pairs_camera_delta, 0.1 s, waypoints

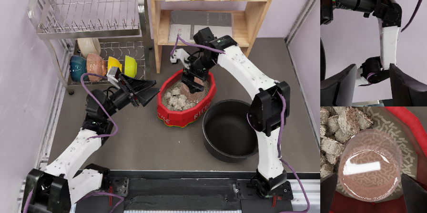R 132 -99 969, -47 34 82, 20 -86 48, 84. L -20 -68 775, 79 -59 16, -16 -45 -88, 40. Camera 950, -4 -48 -88

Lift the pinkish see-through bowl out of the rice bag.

R: position x=+0 y=-7 z=-13 rotation rx=+1.6 ry=+1.4 rz=-0.8 grip=+1 | L: position x=+0 y=+0 z=+0 rotation rx=-0.1 ry=+0.0 rz=+0.1
